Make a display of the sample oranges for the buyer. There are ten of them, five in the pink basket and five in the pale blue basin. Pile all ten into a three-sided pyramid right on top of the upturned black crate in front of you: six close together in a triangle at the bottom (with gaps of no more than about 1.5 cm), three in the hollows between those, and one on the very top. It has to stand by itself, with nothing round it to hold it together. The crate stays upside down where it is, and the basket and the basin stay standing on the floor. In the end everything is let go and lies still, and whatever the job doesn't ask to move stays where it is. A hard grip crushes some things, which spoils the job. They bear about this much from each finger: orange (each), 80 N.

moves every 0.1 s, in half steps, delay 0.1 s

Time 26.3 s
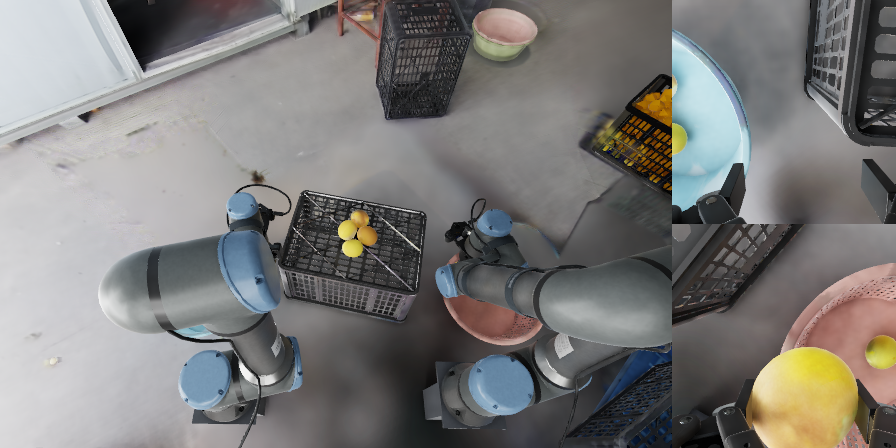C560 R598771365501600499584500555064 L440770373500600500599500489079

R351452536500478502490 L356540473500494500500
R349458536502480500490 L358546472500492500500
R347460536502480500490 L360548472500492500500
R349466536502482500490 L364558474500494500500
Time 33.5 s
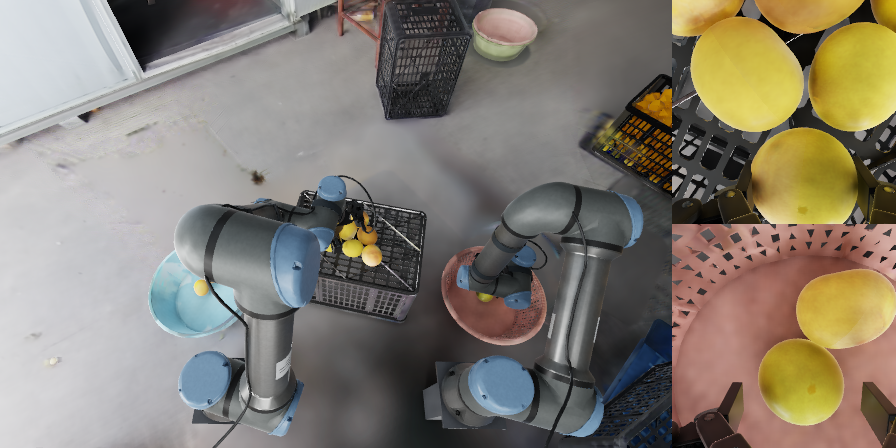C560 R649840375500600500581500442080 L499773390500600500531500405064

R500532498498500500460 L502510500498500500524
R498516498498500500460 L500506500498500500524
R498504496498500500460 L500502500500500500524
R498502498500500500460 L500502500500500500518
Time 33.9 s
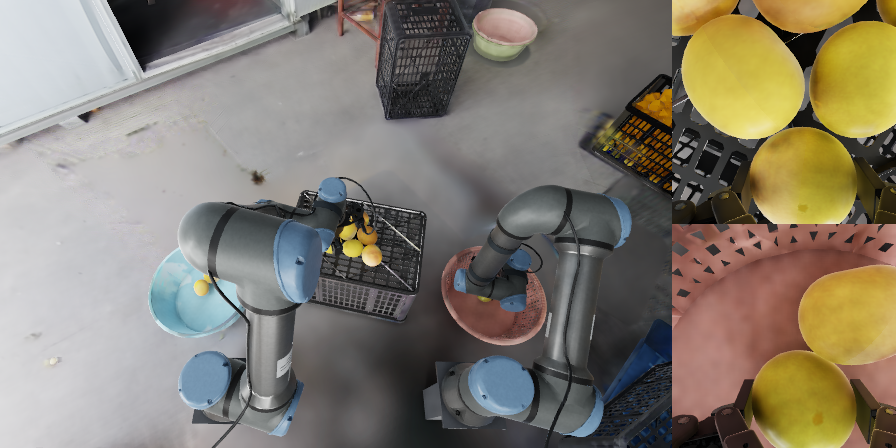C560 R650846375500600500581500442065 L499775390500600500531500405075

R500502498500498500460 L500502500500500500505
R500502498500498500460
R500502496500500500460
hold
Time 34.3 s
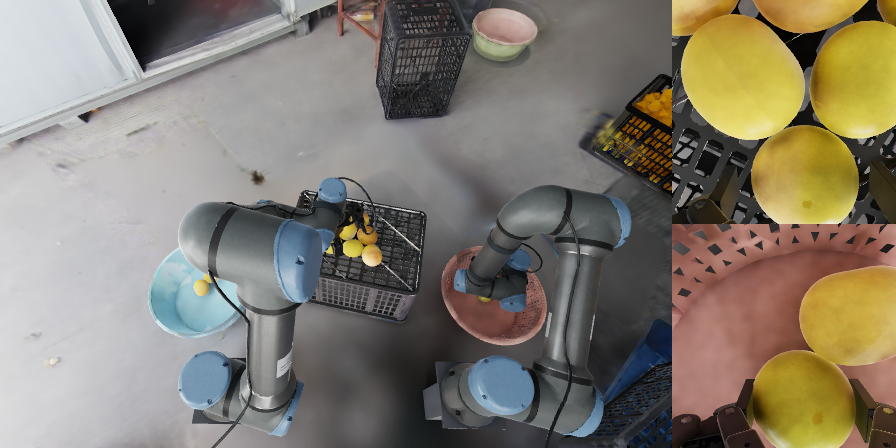C560 R650846375500600500582500442064 L499775390500600500531500405087

hold
hold
hold
R500474500 L500476500
R500448500 L500454500
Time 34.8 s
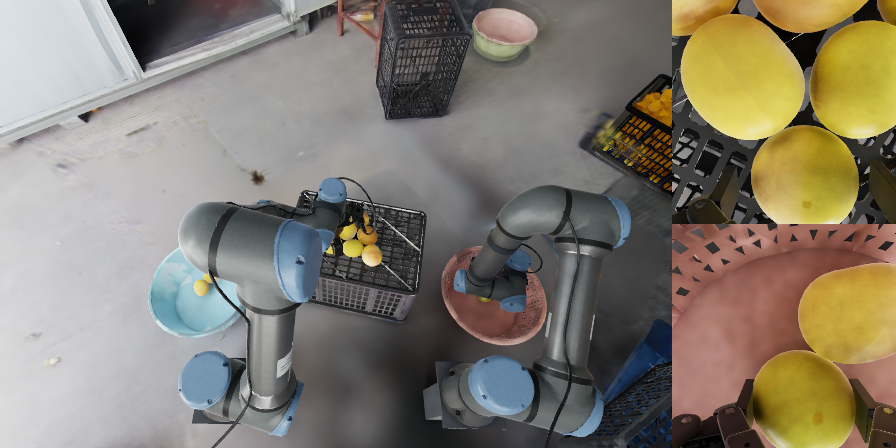C560 R649846375500600500581500442064 L499775390500600500531500405087

R498398502 L486418500
R499370506 L471402497
R487344510502496500490 L421430493502496500500
R479340512 L380474490502492500500
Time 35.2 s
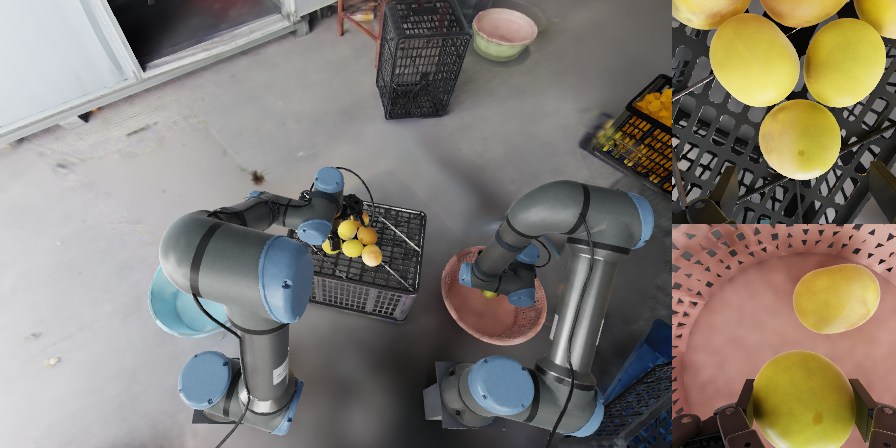C560 R649832374500600499581500442064 L497764390500600499531499405087

R460342517502492500490 L351516485500488500500
R448346520502492500490 L353522487500488500500
R424358523502488500490 L357532484500486500484
R412364526502488500490 L357534484500486500484
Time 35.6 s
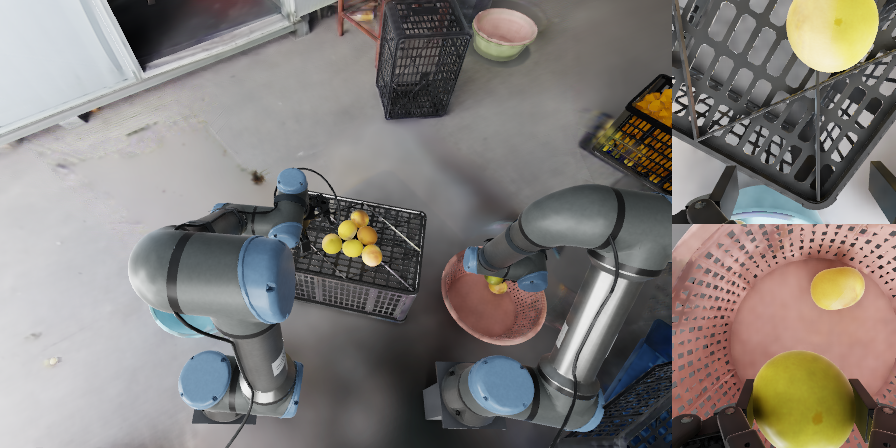C560 R641801376500600499584500446064 L470763387500600499537499407087

R395378530500486500490 L357538484500484500484
R387386533500486500490 L357540486502484500500
R375402535502486500490 L359544486502482500500
R369412537502486500490 L359546484500482500500
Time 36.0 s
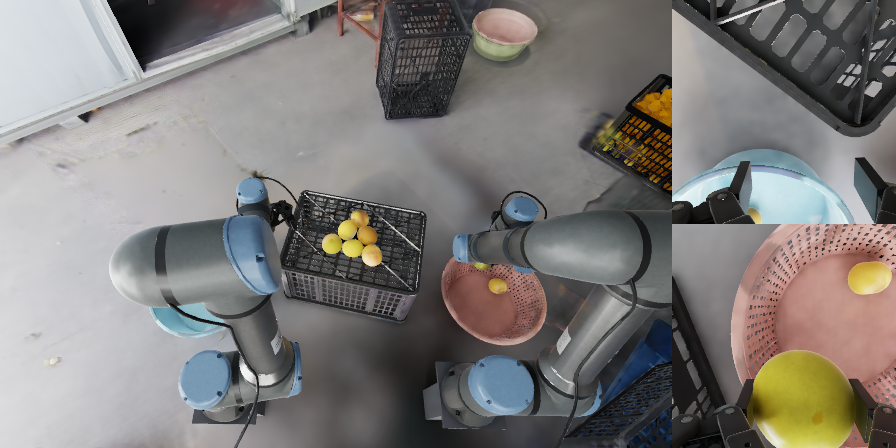C560 R622779381500600499589499454064 L444770385500600500546500411071

R360424541502486500490 L359546484500482500500
R356432541502486500490 L359546484500482500500
R352442541502486500490 L361550484500482500500
R352446541502486500490 L361552484500484500500
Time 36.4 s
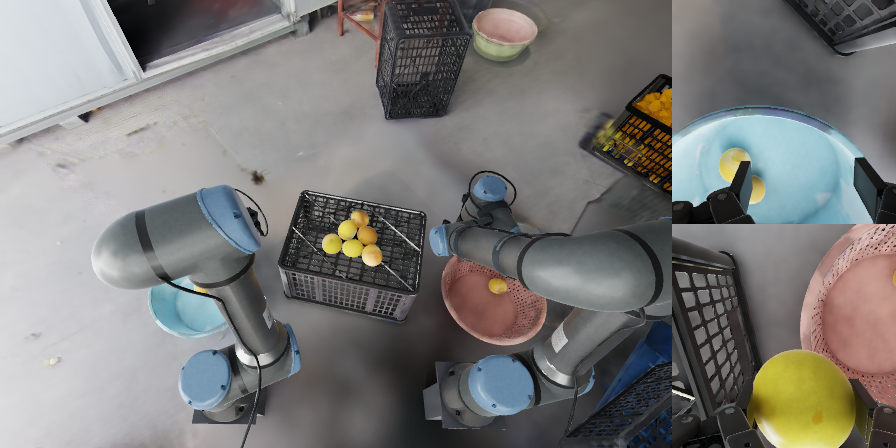C560 R597766388500600499592499462064 L419779382500600500556500417070

R350450542502486500490 L363556484500484500500
R350450540502486502490 L365558486500484500500
R348452542500488502490 L368568487500486500500
R350456540500488500490 L372574487500488500500
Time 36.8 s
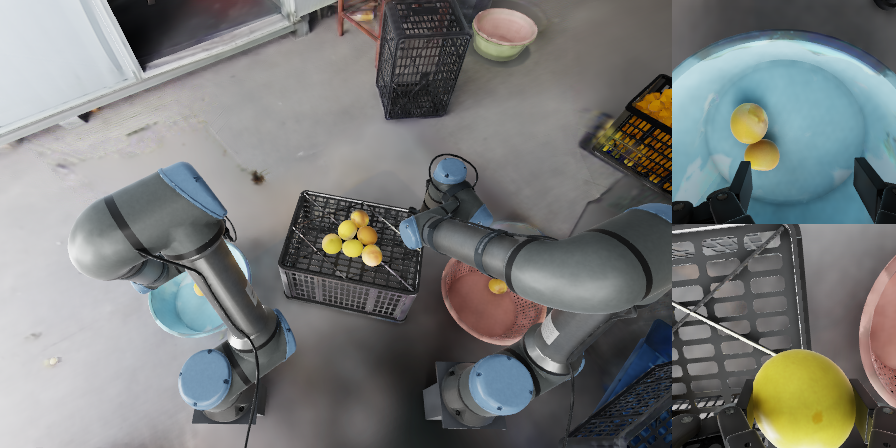C560 R570758395500600500595500470064 L394789379500600500565500424070

R348458540500490500490 L388584489500490500500
R347458538502490500490 L402590489500490500500
R352462539500492502490 L437582493500494500500
R355468537500492500490 L463570494
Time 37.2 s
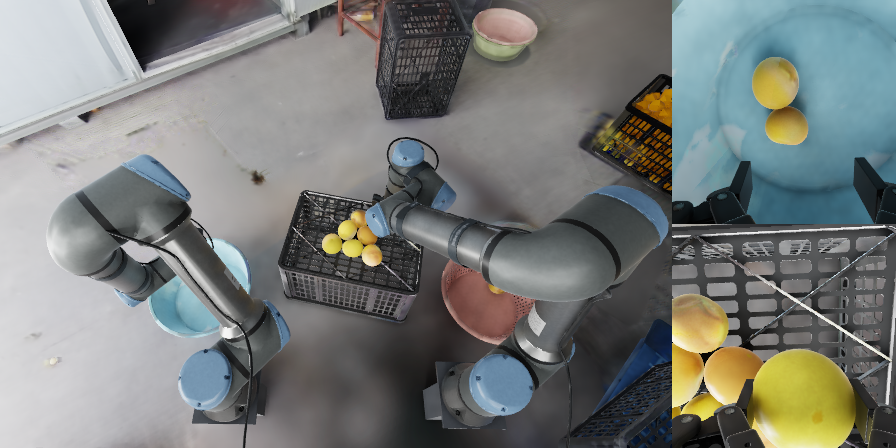C560 R542750402500600500597499477064 L374804377500600500569500428070

R387486531 L490538499
R414498522 L494516499
R459504511 L498500502
R480500504
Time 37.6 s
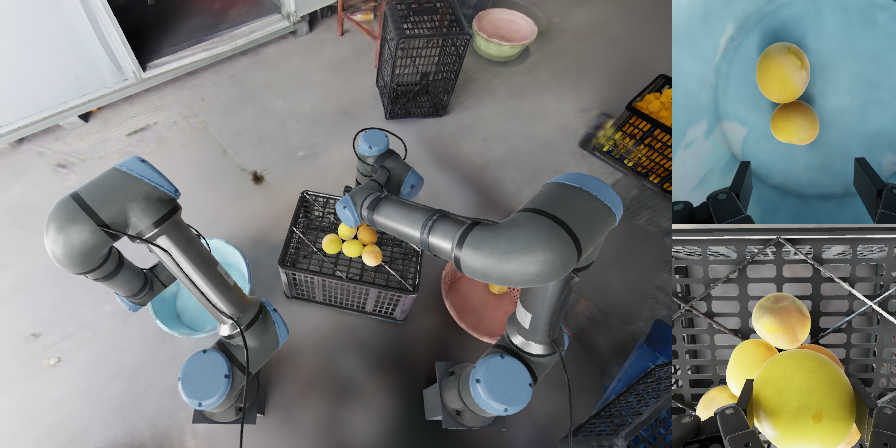C560 R523748407501600499598499479064 L371811377501600500570499428070

hold
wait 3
R498516502 L500526498
R498534502 L498554496
R500548500 L498600496
